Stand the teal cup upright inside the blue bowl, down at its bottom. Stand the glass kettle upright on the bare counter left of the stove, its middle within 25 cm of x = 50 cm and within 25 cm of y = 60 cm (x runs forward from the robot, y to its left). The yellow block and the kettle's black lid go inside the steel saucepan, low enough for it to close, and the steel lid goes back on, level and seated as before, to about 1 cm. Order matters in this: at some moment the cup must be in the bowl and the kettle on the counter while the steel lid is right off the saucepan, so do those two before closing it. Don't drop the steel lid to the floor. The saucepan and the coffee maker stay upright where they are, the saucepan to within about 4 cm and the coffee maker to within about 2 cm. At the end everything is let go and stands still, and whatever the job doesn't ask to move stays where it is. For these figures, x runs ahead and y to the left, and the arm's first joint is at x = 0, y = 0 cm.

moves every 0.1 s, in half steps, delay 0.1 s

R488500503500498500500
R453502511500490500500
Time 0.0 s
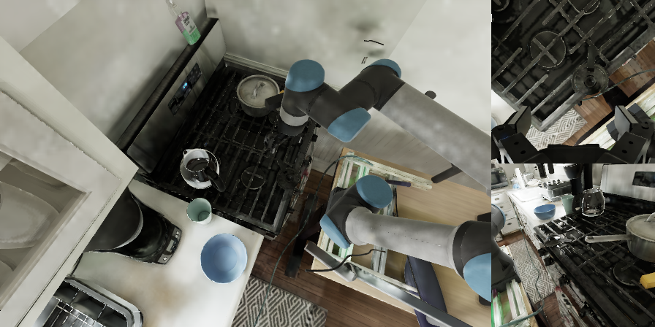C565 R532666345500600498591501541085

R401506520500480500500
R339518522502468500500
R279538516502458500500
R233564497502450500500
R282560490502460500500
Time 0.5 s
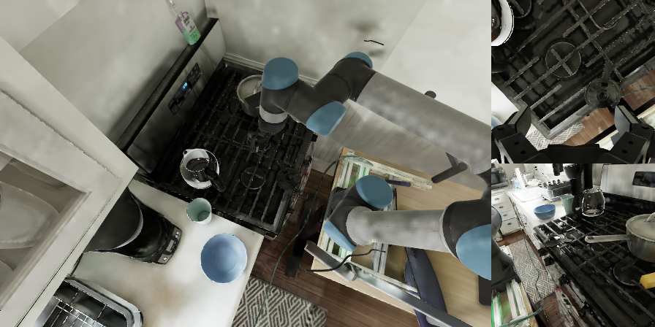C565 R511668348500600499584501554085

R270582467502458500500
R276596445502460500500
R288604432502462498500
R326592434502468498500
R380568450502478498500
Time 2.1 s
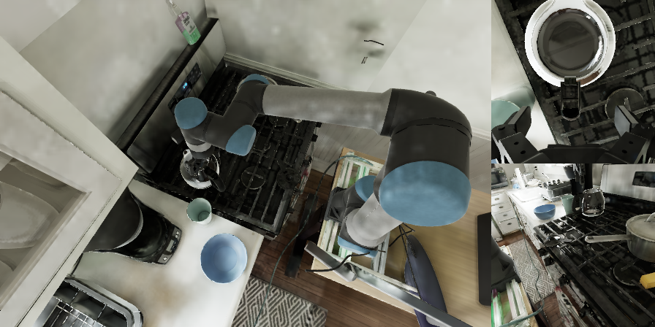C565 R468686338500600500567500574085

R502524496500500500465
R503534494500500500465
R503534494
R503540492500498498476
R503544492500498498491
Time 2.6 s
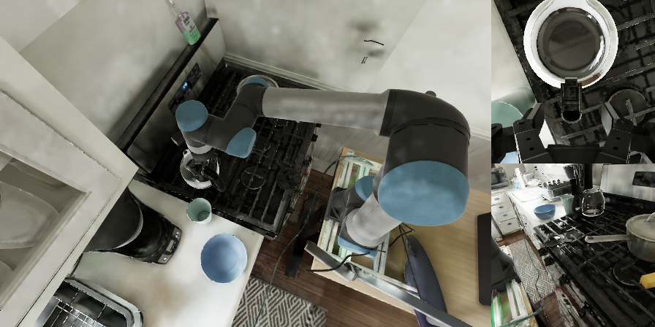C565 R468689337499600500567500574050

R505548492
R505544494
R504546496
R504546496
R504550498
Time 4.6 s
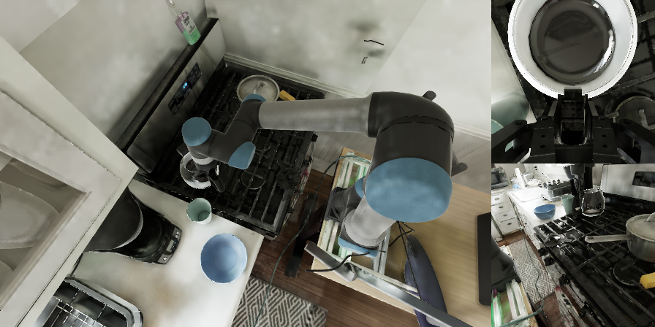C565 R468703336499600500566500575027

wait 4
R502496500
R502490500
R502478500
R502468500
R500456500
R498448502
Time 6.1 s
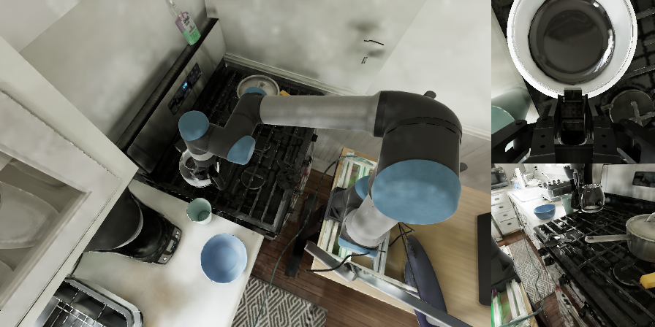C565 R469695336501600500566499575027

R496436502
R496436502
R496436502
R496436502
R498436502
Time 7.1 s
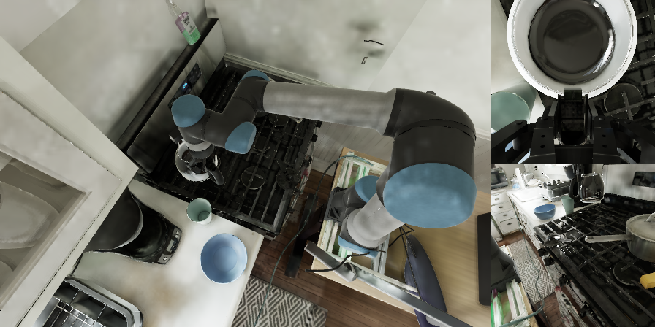C565 R469681336501600500566499575027

R496478502
R498484502
R498490502
R498496500
hold
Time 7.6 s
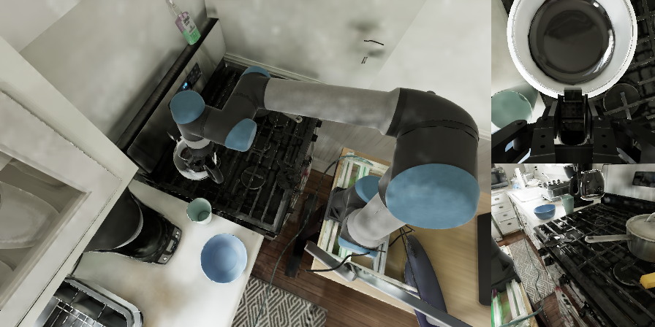C565 R468678336500600500566500575027

hold
R500504498
R500504500
R500504500
R502504500
R502504500
R502504500
R502504500
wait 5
R496494478500494500490
R490474417500476500490
R491448330500452500490
R500418237500424500490
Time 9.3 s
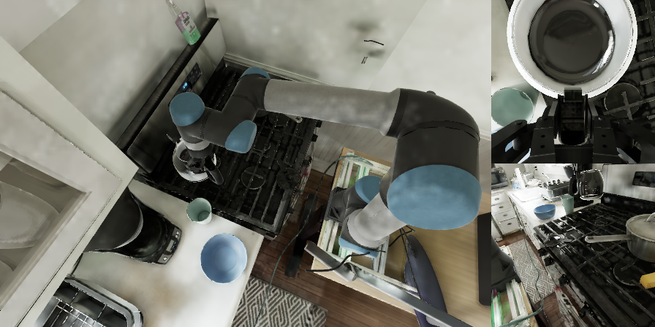C565 R468678333501600500564499577027

R503424269500432502490
R526406217500416502490
R527426288500438502490
R554410246500424502490
R547430308500442502490
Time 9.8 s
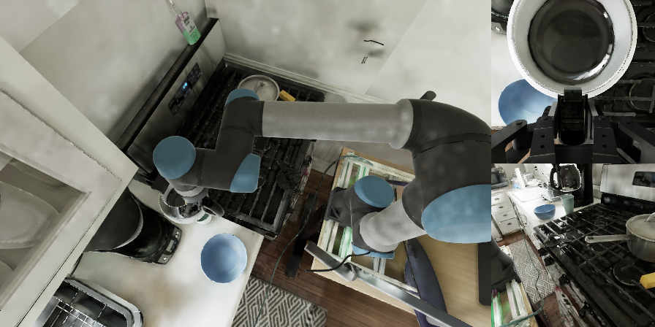C565 R470667294501600500529500596027

R572418280500432502490
R586418282500432502490
R583426309500440502490
R564442360500456502490
R543460414500472502490
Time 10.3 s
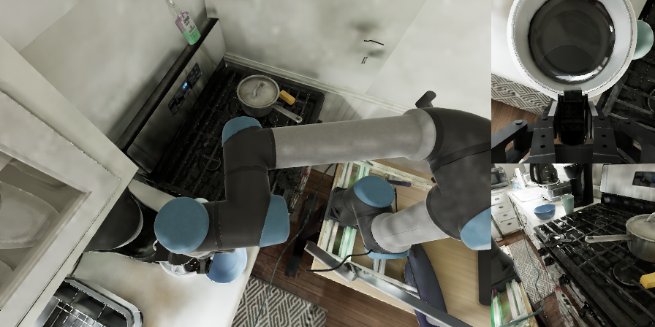C565 R479657265501600500499500600027

R525474452500484502490
R512482477500492502490
R505486488
R503488494
R502490496
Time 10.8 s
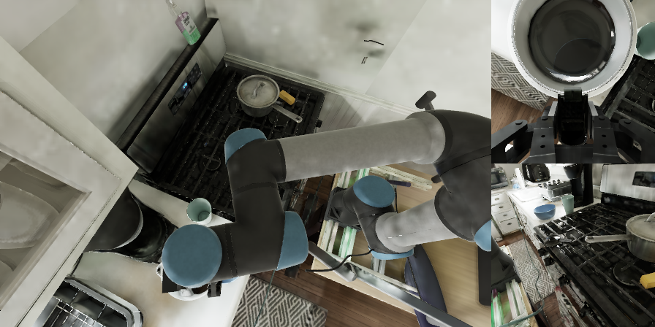C565 R483654257500600500489500599027

R500494498
hold
hold
hold
hold
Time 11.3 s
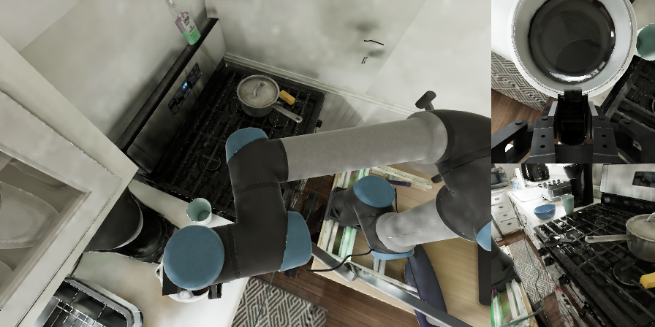C565 R484653257500600500489500599027

R489522489500498498490
R464580454500490498490
R441658406500482498490
R428740358500472498490
R442712376500476498490
R456748359500472498490
R476686397500480498490
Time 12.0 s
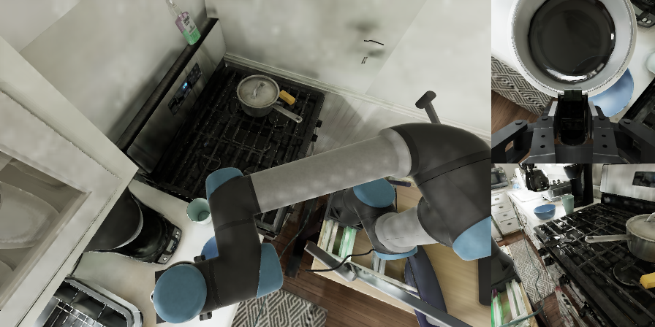C565 R474677241499600500479500598027

R491698393500478498490
R501672410500482498490
R505632432500486498490
R506590456500492498490
R506556477
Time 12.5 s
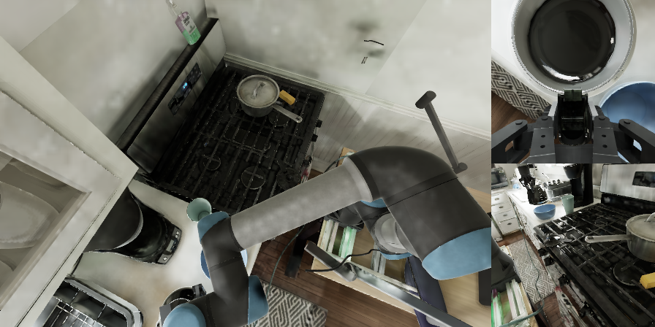C565 R473701228499600500470500595027

R505534488
R507522495
R506518499
R504514498
R504510500
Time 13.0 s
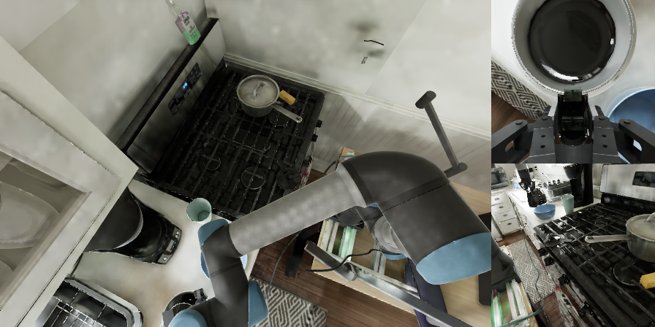C565 R473704226500600500469500595027

R502504500
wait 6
R498496500
R498496500
R498496500
R498508500
R498520500
R498522500
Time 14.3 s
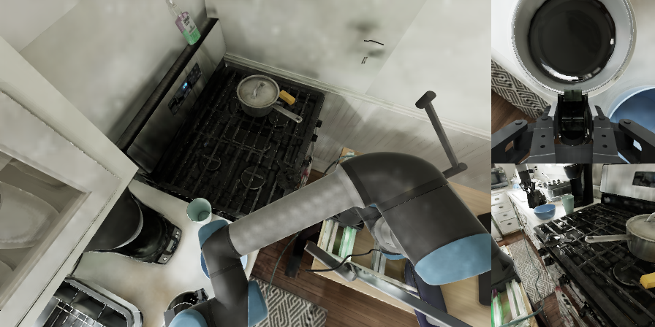C565 R473706226500600500469500595027

R500528502
R502530502
R502530502
R502528502
R502522502
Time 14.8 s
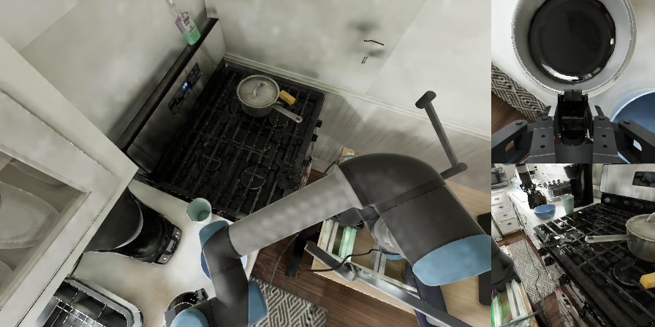C565 R473708226500600500469500595027

R502518502
R502514502500500498523
R502512502500500498523
R502510502500500498523
R502506502500500500523
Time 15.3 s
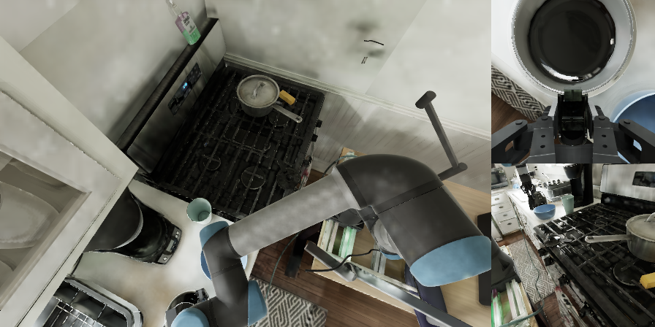C565 R473710226500600500469500595030

R502504500500500500520
R502502500500500500505
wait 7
R500486500
R498474500
R498462500
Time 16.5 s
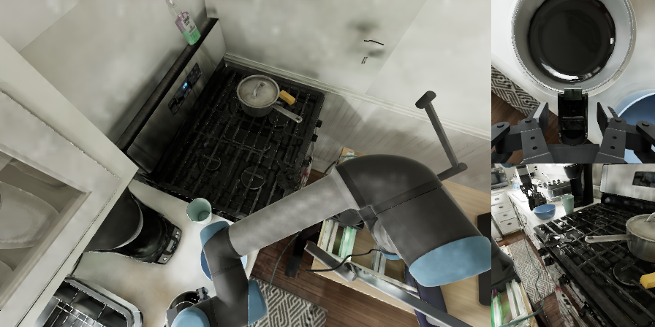C565 R474711226501600500469500595050

R498452498
R496446498
R496442498
R496442498
R496442498
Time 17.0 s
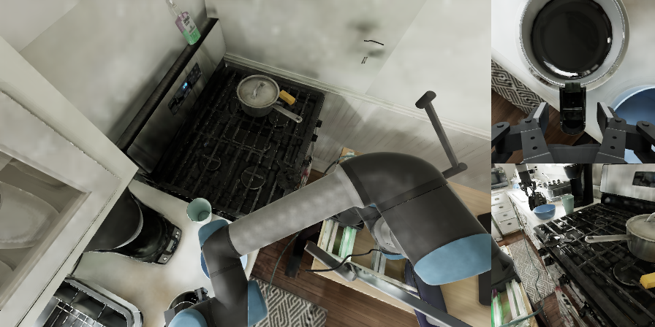C565 R474705227501600500469500595050

R496454500
R496464500
R496476500
R496482498
R496486498
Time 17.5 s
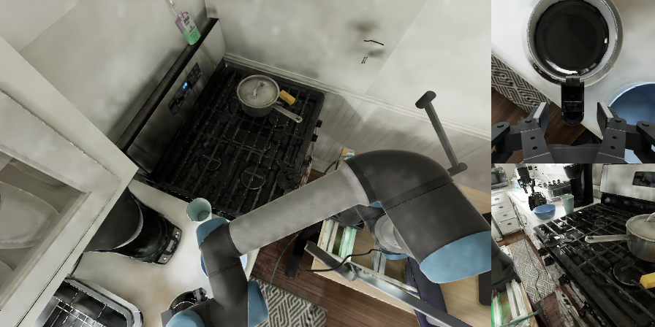C565 R474700227501600500469500595050

R496488498
R498490500
R498492500
R500496500
hold
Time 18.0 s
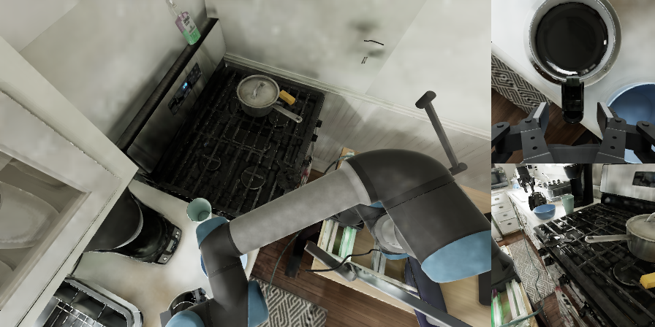C565 R473699226500600500469500595050

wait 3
R492504519500504500500
R471504571498516500500
R445506649494534497500
R426508738490556497500
R439506711492550497500
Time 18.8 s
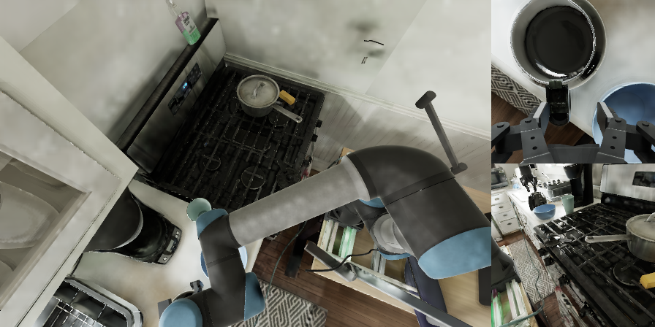C565 R470698234500600499475501597050

R441508767490562499500
R462508703492546499500
R469508752490558499500
R483510788488568501500
R490510736490556501500
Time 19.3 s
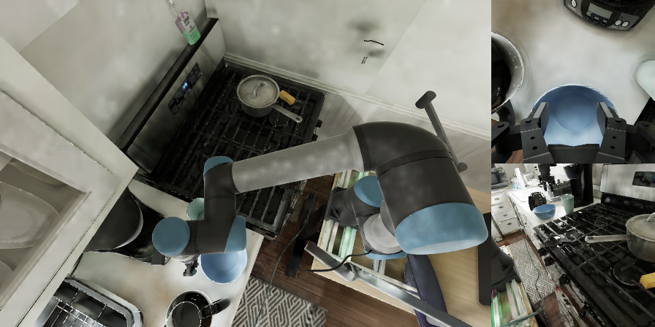C565 R461699274499600494506507600050

R505510750490560501500
R517510727492556501500
R521508689492546501500
R521508635494534501500
R516506582496520500500
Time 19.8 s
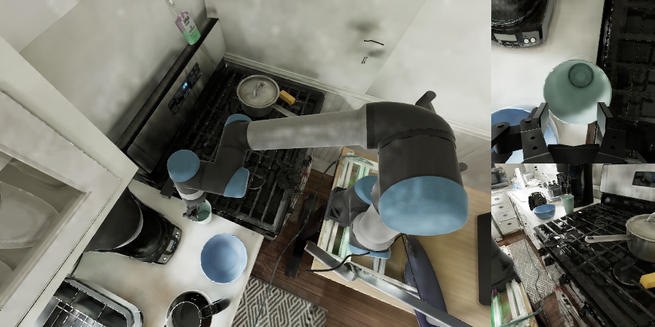C565 R461700305496599490532511594050

R510506543498512500500
R506504521
R505504511
R504504504
R504504502
